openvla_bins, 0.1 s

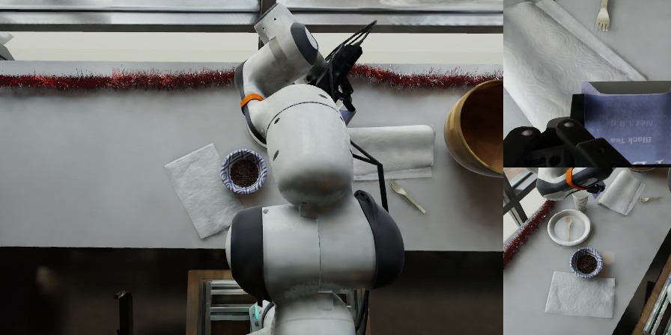R 256 -135 777, 66 57 50, -59 80 -14, 63. Camera 940, 0 -19 -98

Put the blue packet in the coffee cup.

128 120 129 125 131 113 181
